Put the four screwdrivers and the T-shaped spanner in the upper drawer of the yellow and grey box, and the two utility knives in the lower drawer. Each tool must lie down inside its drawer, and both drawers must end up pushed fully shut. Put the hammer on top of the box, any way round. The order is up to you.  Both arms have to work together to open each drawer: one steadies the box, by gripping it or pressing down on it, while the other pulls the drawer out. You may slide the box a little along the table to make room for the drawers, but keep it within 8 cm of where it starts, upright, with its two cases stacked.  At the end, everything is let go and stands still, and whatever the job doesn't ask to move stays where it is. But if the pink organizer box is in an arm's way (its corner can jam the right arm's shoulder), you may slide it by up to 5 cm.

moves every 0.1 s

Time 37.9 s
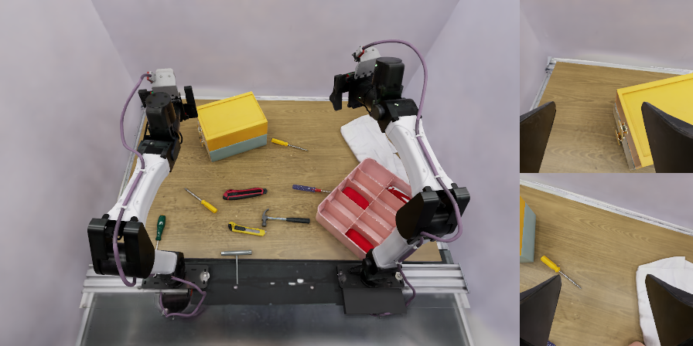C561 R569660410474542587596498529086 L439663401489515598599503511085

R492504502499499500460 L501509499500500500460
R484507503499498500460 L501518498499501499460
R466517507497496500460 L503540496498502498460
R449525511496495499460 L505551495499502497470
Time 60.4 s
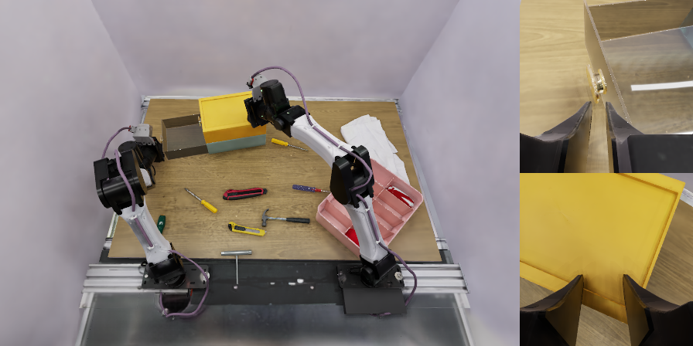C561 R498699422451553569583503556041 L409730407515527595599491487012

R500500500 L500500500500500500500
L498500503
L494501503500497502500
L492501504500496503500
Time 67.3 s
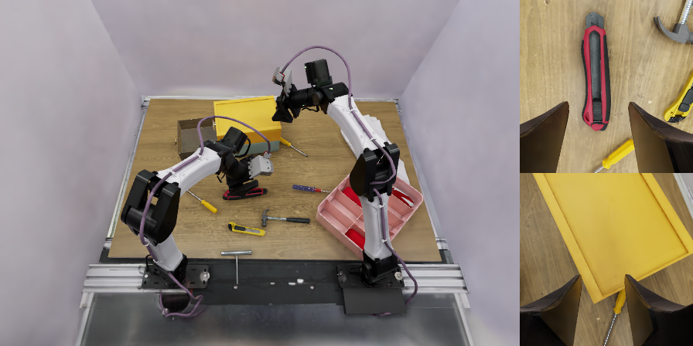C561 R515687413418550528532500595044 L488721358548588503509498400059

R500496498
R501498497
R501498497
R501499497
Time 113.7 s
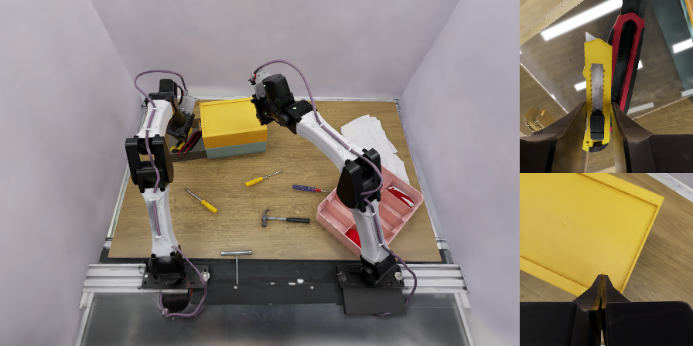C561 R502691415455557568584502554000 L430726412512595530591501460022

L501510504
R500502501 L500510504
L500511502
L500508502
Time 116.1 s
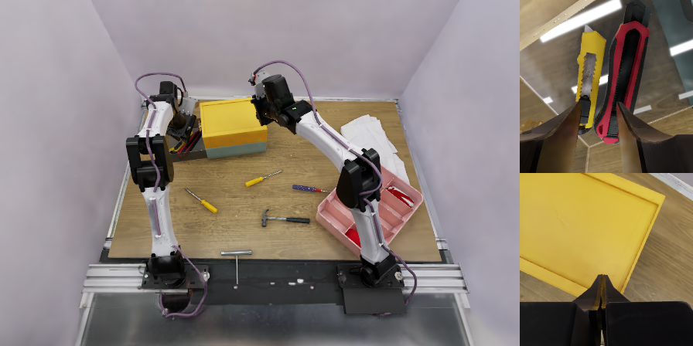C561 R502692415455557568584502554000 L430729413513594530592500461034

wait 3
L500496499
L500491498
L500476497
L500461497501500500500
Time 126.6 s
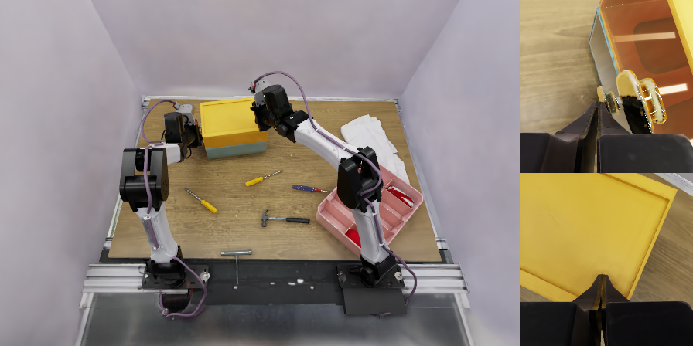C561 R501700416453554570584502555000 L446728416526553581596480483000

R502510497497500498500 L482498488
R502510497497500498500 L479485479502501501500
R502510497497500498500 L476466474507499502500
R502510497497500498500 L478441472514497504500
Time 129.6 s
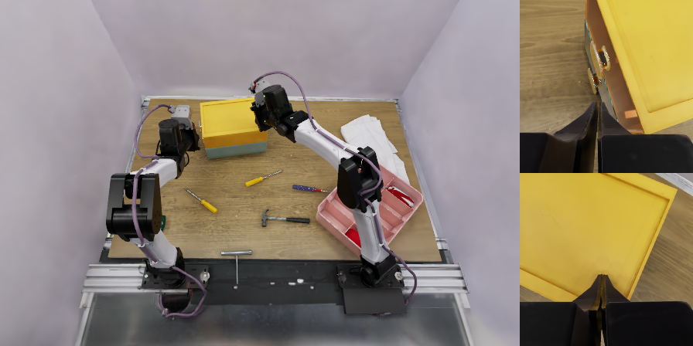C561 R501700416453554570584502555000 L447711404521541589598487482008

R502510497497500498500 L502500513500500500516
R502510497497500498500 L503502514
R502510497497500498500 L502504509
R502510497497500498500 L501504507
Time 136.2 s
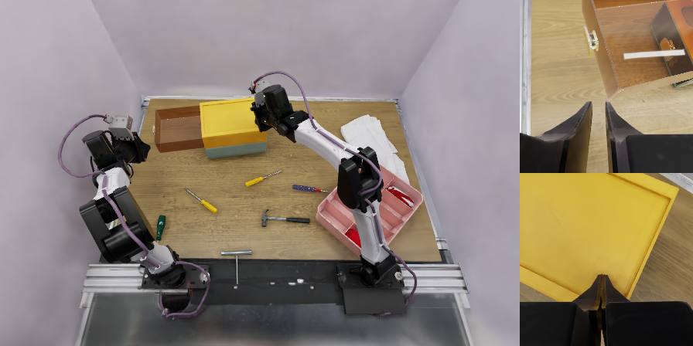C561 R501700416453554569583502555000 L407701385520540589598487484012

R502510499498501498500 L505498434490494506500
R502510499498501498500 L507523430481492506500
R503510499498501498500 L507535428475491507500
R503510500498501498500 L505539427473490509500
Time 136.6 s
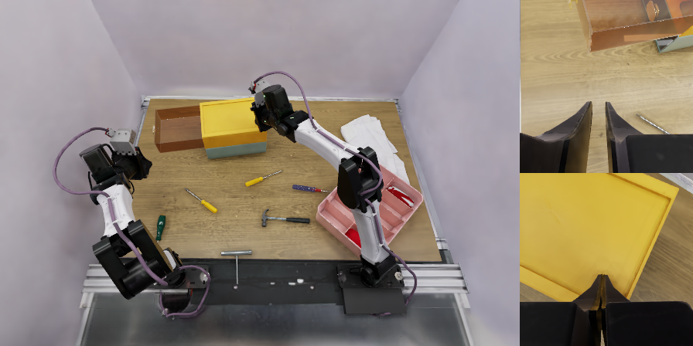C561 R501700416453554569583502555000 L413701367519551584598487486012

R503510500498501498500 L501542425472489511500
R503510499498501498500 L500544422471488511500
R502510499498501498500 L499544420471488512500
R502510499498501498500 L499543420471488512500
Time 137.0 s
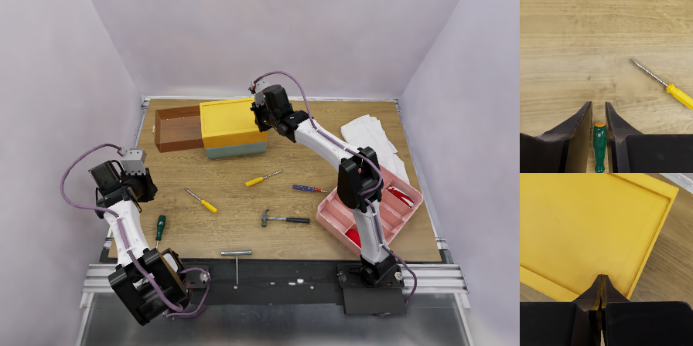C561 R501700416453554569583502555000 L418709347512570571599489493012

R502510499498501498500 L498542420471488513500
R503510500498501498500 L496536433475490512500
R503510500498501498500 L494531445478491511500
R503510500498501498500 L491522464484493509500
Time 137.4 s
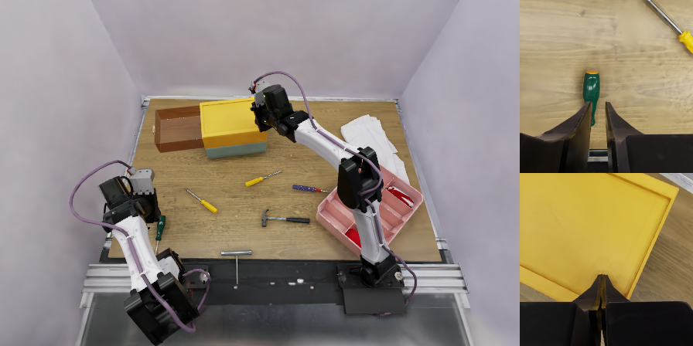C561 R501700416453554569583502555000 L421716331506583556600493501012

R502510499498501498500 L489516476489494508500
R502510499498501498500 L488511485493495508500
R502510499498501498500 L488509489495496508500
R503510500498501498500 L488508491496496508500
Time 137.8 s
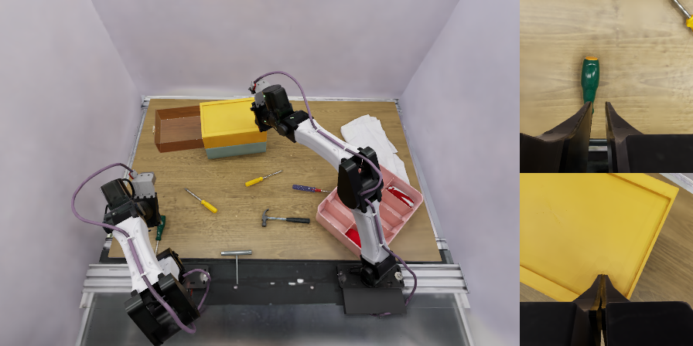C561 R501700416453554569583502555000 L421717328505585552600493502012

R503510500498501498500 L488508492497496508500
R503510500498501498500 L489506494497496507500
R502510499498501498500 L490503497498497506500
R502510499498501498500 L491500500499498505500
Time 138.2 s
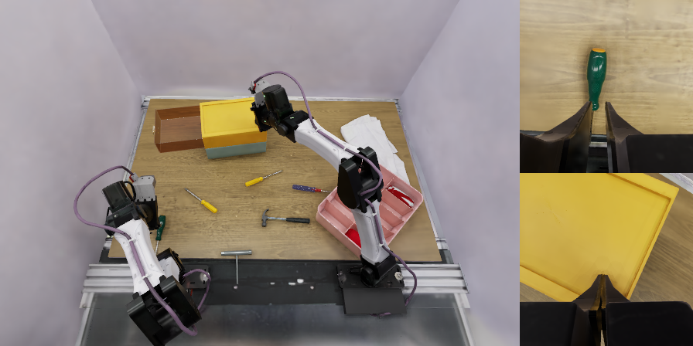C561 R501700416453554569583502555000 L420719326500587549600498505012

R502510499498501498500 L494500501500499503500
R503510500498501498500 L497499502
R503510500498501498500 L499499502
R503510500498501498500
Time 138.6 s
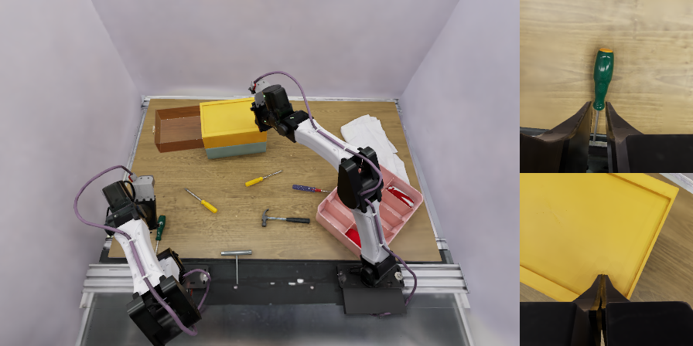C561 R501700416453554569583502555000 L418719326497587549600500506012

R502510499498501498500
R502510499498501498500
R501502500498501498500 L501500501500500499540
R500495501498501498500 L501500501500500499540
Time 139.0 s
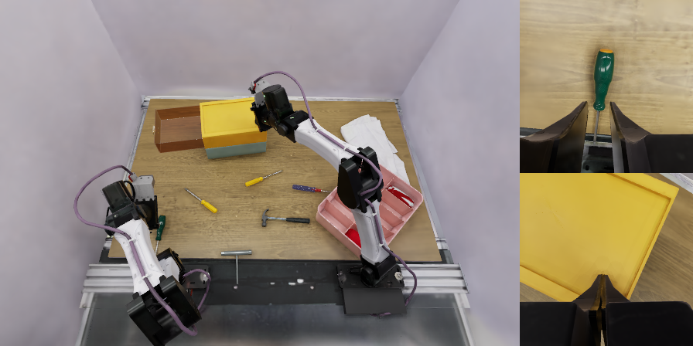C561 R501700415453555569583502555000 L418719326497587549600500506035

R500483501498501498500 L501500501500500499532
R499472504
R496466508 L502513502501504500500
R493461512506501503500 L502525504501506500500
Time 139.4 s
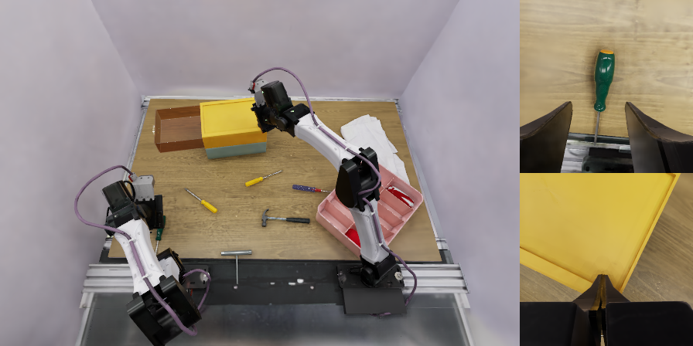C561 R503700412457566562583502555000 L418720326497587549600501505052

R492456515509501505500 L502533504501508500500
R490453517511501506500 L502530505501509499500
R489452519513501508500 L500521509503508500500
R487448521515501509500 L500515510504507501500
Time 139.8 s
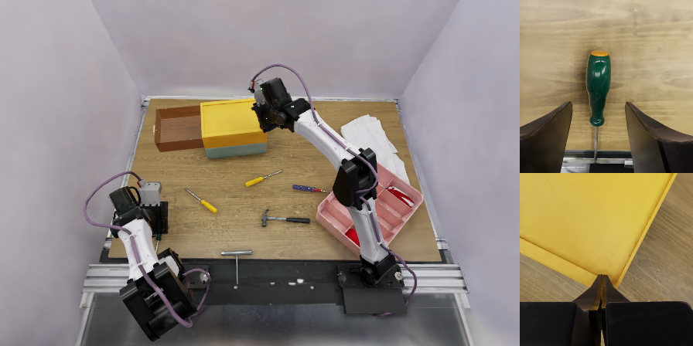C561 R505699409460571558583502555000 L419730326502588547600499498052

R486444524517501510500 L500513508504505501500
R484441526518501510500 L500511506503503500500
R483438529520501511500 L501510505503503499500
R482436530521501512500 L501509505502502499500
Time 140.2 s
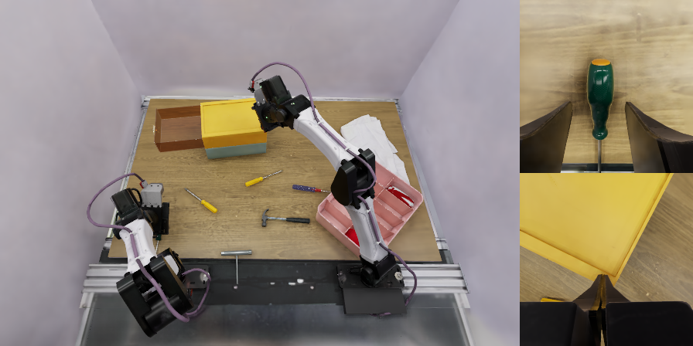C561 R506698408462574555583502555000 L418734327502588548600501495052

R482436529521501512500 L502509504502502499500
R482436530521501513500 L502509503
R482439530521501513500 L502507502
R482442529521501513500 L502505501
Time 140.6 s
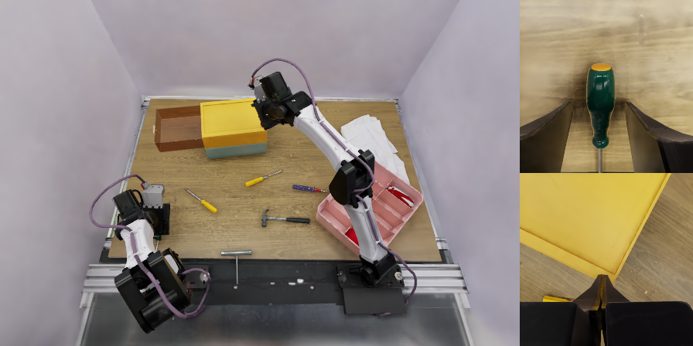C561 R506695408462574555583502555000 L418736327502587548600501495052

R482445529521501512500 L502502501
R482445530522501513500 L503501501
R481444531522501513500 L504502500
R481444531522501513500 L504502500
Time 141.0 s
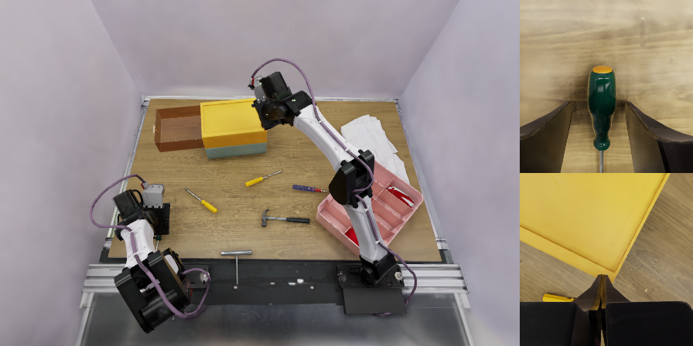C561 R506695408462574555583502555000 L418736328502587549600501494052

R481445531522501513500 L503502499
R482451528520501512500 L502501499
R485464524517501510500
R487472520514501508500
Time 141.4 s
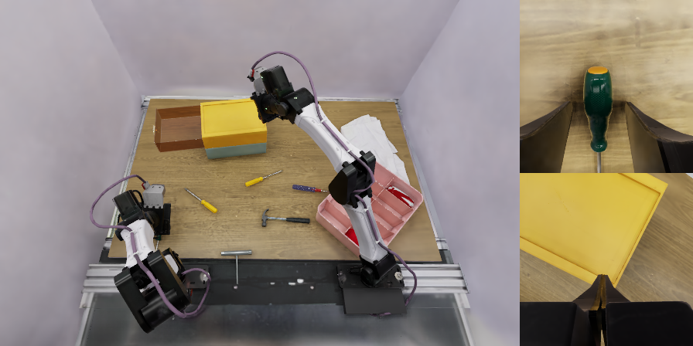C561 R503688412458567561583502555000 L419737328503587550600500493052

R489476517512501507500
R492480514510501506500
R495483511508501505500
R497487508506501503500
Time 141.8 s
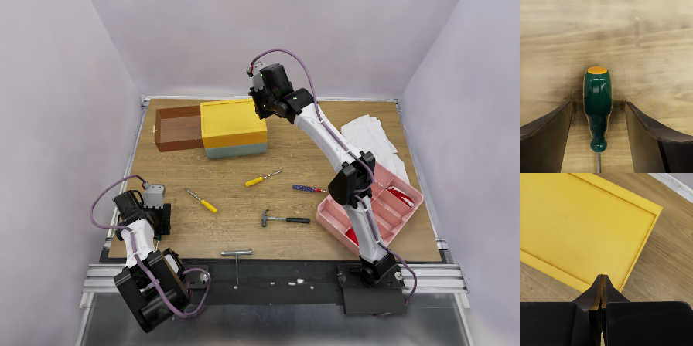C561 R501684415455560566583502555000 L419737328503587550600500493052

R499491505503501502500
R501495501
R501497500
R501497499
R501497499
R501497499
R501497499
R501498499
R501498499
R501498499
R501498499
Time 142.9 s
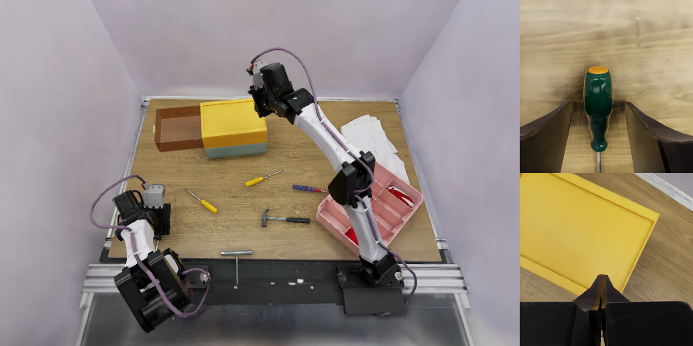C561 R500683416455559567584502555000 L419737328503587550600500493052

R501498499
R501498500 L500500500500501500460
R501498499 L500500500500501500460
R501498499 L500500500500501500460
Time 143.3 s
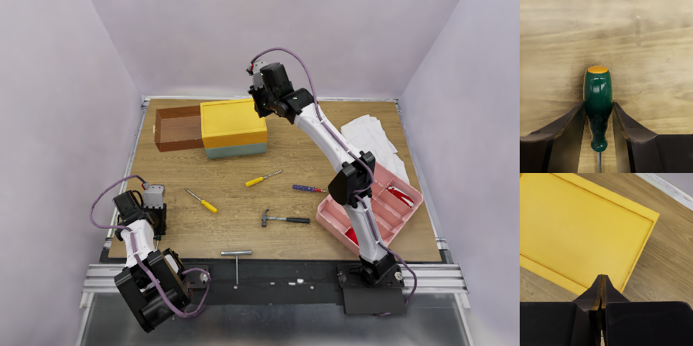C561 R500683416455559567584502555000 L419737327503587549600500493025

R501498500 L501500500500500500476
R500498500 L501500501500500500476
R500498500 L501500501500500500476
R500498500 L500495501
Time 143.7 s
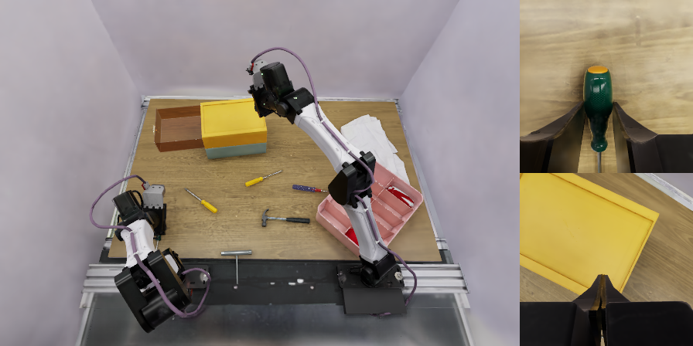C561 R501682416455559567584502555000 L419737327503587549600500493025

L499489502
L497476508
L495462514
R507499496500501500500 L491444521
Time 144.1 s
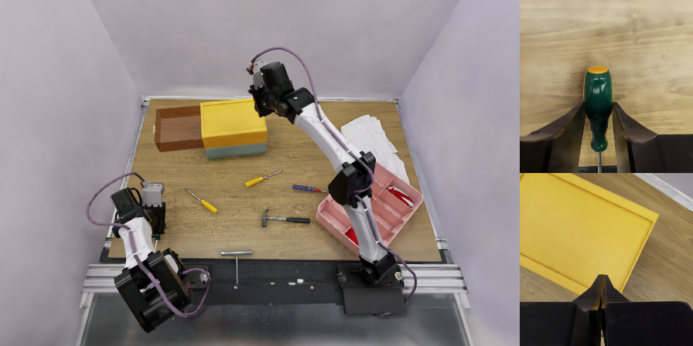C561 R501682416455559567584502555000 L418732328504587548600499493025

R515497493500502500500 L489434524
R533492485500506500500 L496430523501499500490
R545484480502509501500 L501429522499498498490
R559479479503512502500 L508438534500489496490
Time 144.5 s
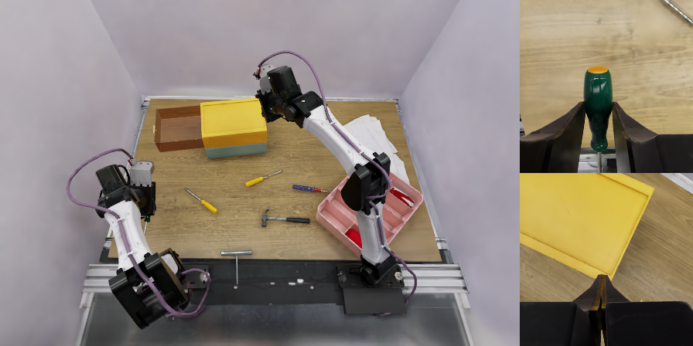C561 R509681408458562566585502552000 L415711337504586552600501492025

R566475482504515502500 L509448546500481494490
R566477484504515502500 L511458556501474493490
R564485483503515501500 L507460563502470493490
R562494480500514500500 L504456568505468494490
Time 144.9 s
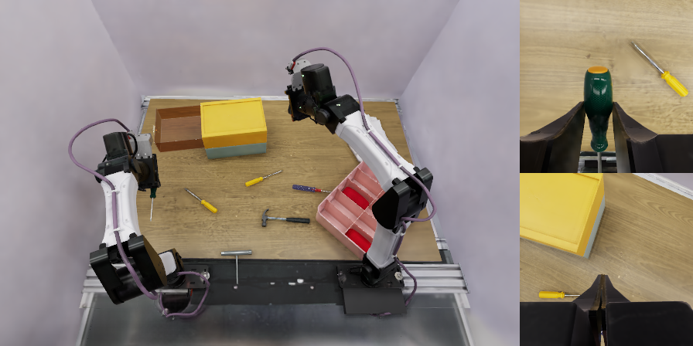C561 R530669401466557575592502540000 L420700354503586550600493507025

R562498479499514499500 L502453571506467495490
R563498478498514499500 L503453572507466495490
R565499476497514498500 L503456572507466495490
R565501474496514498500 L503463572507465494490
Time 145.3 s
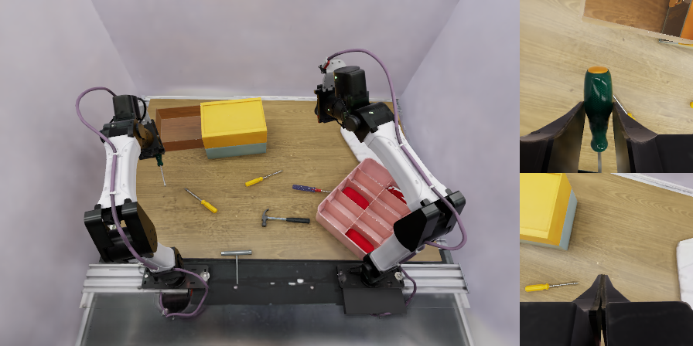C561 R549661394475553581596503528000 L423690376495585553594486531025

R565504473495514498500 L502469573507464494490
R564506472494514498500 L500479574507466495490
R564508472493513498500 L499486575506468496490
R562508472492512498500 L497495574506470496490
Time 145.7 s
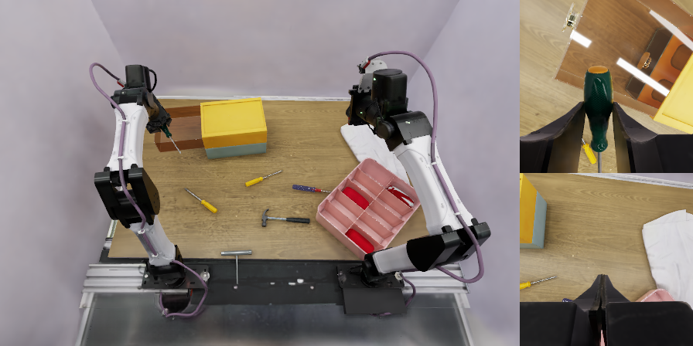C561 R570654386489551585599503512000 L425687400486584553581479554025

R560509472492511498500 L495500573506470496490
R546514478491507498500 L495501557506475498490
R533517484491504498500 L495500542505479499490
R515521493491500499500 L497494520504485501490
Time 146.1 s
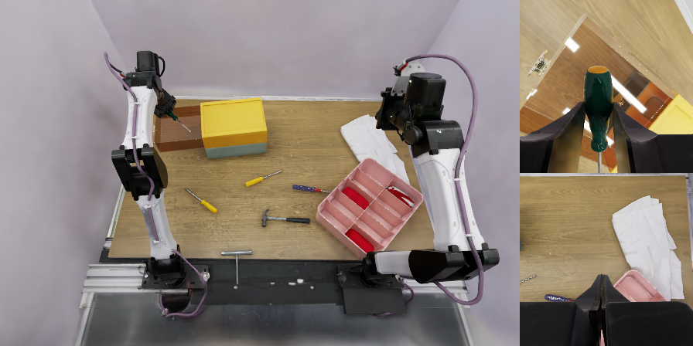C561 R587651379500552585600503499000 L424692418480584550568475569025

R505522499492498499500 L497486509505489502490
R500521503493497499500 L497484503505492503490
R499519504494497499500 L497483503505494503490
R500519504494497499500 L497483504505496504490
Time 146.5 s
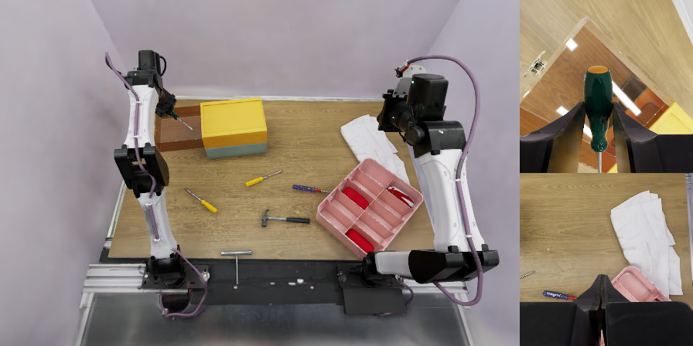C561 R587651378499553585600503499000 L424693419479585549564475572025

R500519505494498499500 L497483504505496504490
R500518505494498499500 L498483505505497504490
R500517505495499499500 L498487504505498503490
R500514504495499500500 L498492502503499502490
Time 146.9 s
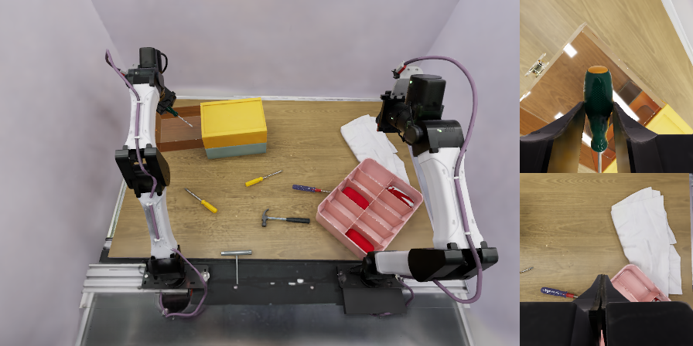C561 R587654379498556583600502501000 L424690420475582551563474573025

R501510503 L498496501
R501502502 L499496501
R500497500 L499497501
R499496499 L500496501
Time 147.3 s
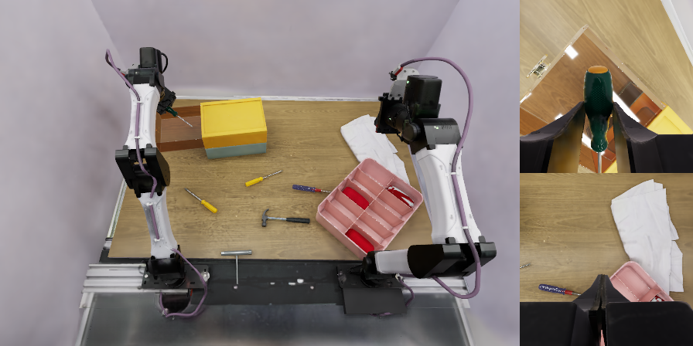C561 R587657379498559581600502501000 L423689420474582551563475573025

R499496500 L500497501
R499496500 L500497500
R499496500 L500498499
R499496500 L500498499
R499496500 L500498499
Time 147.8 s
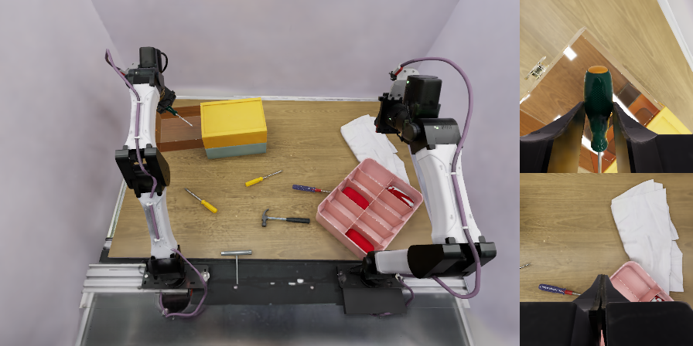C561 R587657379498559581600502501000 L423689421474581552563474573025

R500496500
R500496500
R500496500
R499496500
R500496500
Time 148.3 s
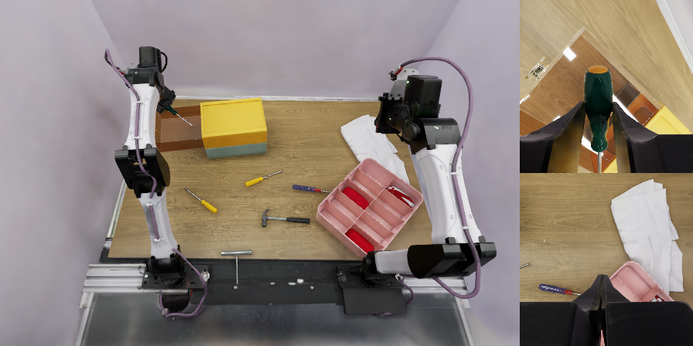C561 R587657379498559581600502501000 L423689421474581552563474573025

R500497500
R501498500
hold
hold
L501516499498500499490
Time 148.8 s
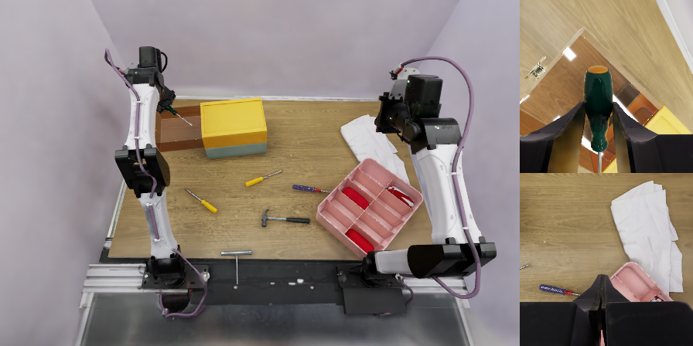C561 R587656379498558581600502501000 L423689420474581552563474573025

L501531499497500499490
L501529500
L501532506499500499490
L500532510501500499490
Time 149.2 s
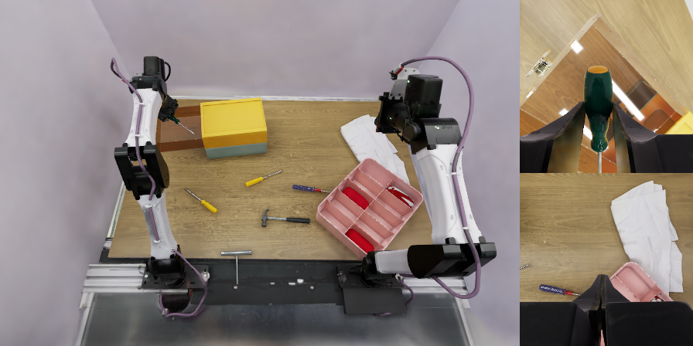C561 R587656379498558581600502501000 L424699418474585547563478574025

L500526510
L501531508500500500490
L501531510501500500490
L500528509
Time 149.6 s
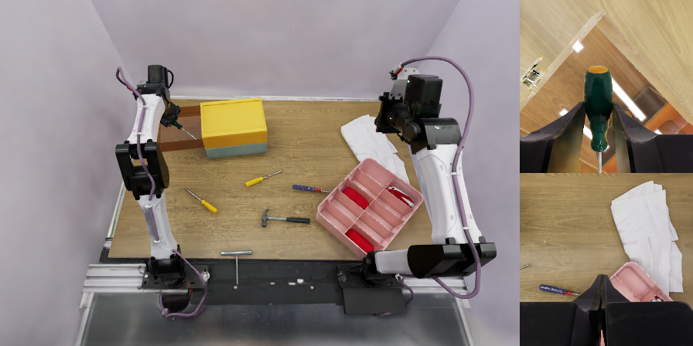C561 R587656379498558581600502501000 L424707419475585546563479575025

L509524508
L517515511
L523513512
L520515509
